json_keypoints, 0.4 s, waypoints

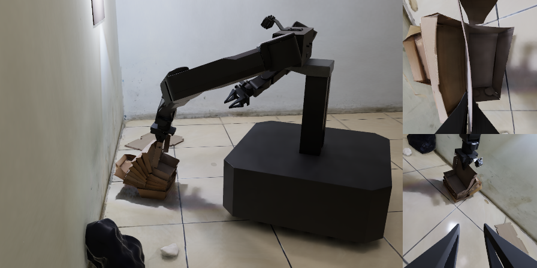R 318 -192 348, 61 67 -42, 78 -42 47, 35. L 523 143 225, 25 -1 -97, -95 -20 -24, 1. Camera -285 1665 903, 35 -87 -34, -93 -37 0
{"right": {"points": [245.3, -272.7, 397.8, 296.9, -180.4, 334.7, 339.9, -203.4, 360.4]}, "left": {"points": [493.1, 144.4, 341.5, 512.7, 140.6, 222.7, 532.7, 144.8, 227.7]}}

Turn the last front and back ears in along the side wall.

{"right": {"points": [245.5, -272.7, 398.0, 296.4, -180.2, 334.6, 340.5, -203.7, 360.8]}, "left": {"points": [493.8, 146.0, 336.3, 515.4, 143.8, 217.8, 534.7, 148.0, 223.0]}}
